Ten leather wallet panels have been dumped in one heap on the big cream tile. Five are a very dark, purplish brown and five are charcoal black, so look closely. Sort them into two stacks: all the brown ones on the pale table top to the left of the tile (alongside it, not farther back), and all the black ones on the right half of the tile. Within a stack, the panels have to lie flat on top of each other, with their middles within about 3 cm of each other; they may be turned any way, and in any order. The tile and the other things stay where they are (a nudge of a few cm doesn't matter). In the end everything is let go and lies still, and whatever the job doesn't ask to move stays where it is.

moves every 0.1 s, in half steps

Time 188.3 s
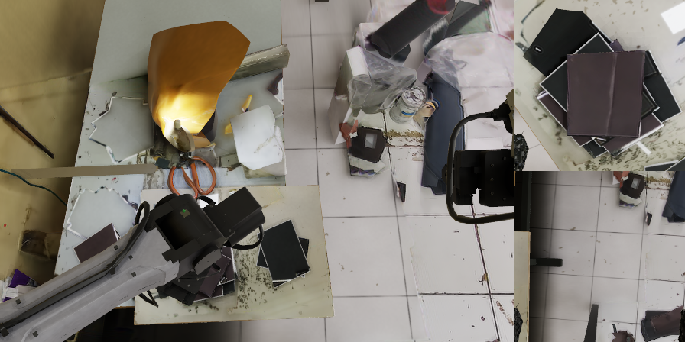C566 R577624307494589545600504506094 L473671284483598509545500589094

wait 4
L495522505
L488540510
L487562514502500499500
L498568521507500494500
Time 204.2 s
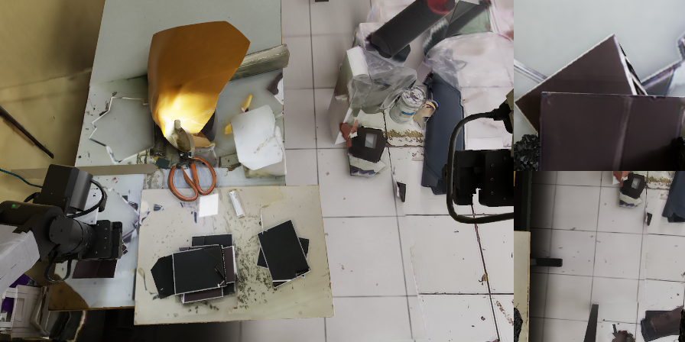C566 R577624307494589545600504506094 L424689294498599511600502505078

L480504524514536498490
L486508523513528501490
L493508521513520501490
L497510519510516499490
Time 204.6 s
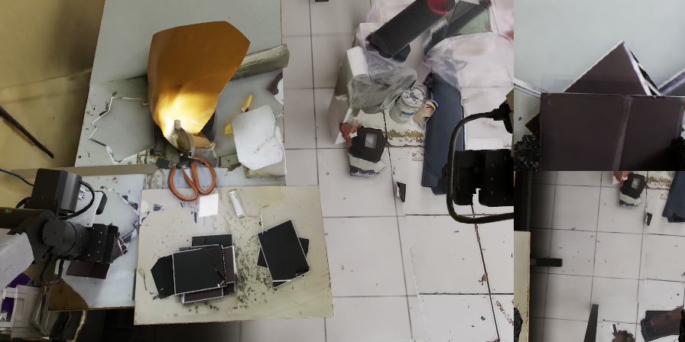C566 R577624307494589545600504506094 L421692294500599513600501494078

L497504518508510500490
L497504519508508500490
L501504518508506500490
L500504515508506500490
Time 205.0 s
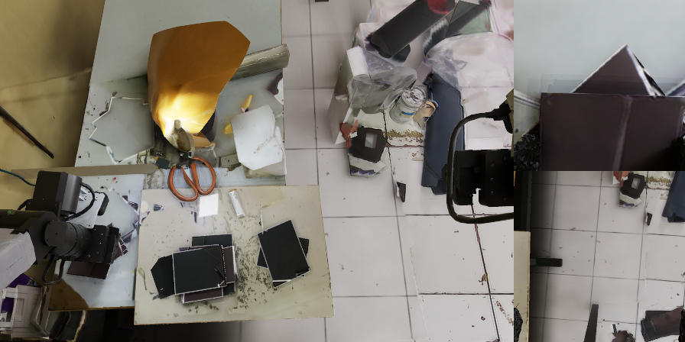C566 R577624307494589545600504506094 L421694295500599514600501492078

L500502515508504500490
L500502515508504500490
L500498516506504500490
L500496515506504498490
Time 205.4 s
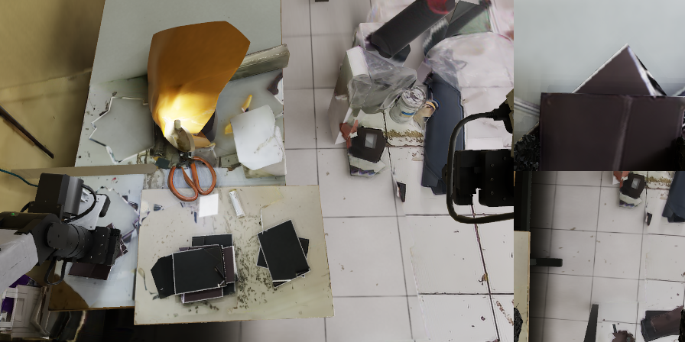C566 R577624307494589545600504506094 L421696295500599514600501492078

L500492515506504498490
L500492515506504500490
L500492515506502500490
L500492515506502500490
L500492515506502500490
